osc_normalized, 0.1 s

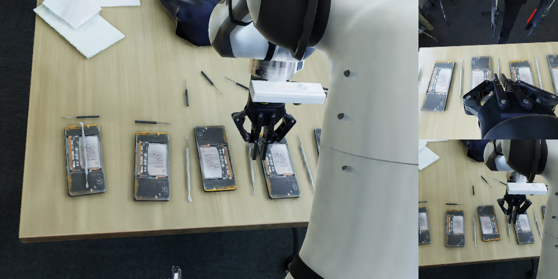R 464 -94 43, -54 -2 -84, 0 100 -2, 16. Camera -32 211 850, 53 -21 -82, -9 -98 19

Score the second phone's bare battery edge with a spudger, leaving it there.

[0.001, 0.006, -0.002, -0.003, -0.005, 0.001, 0.64]
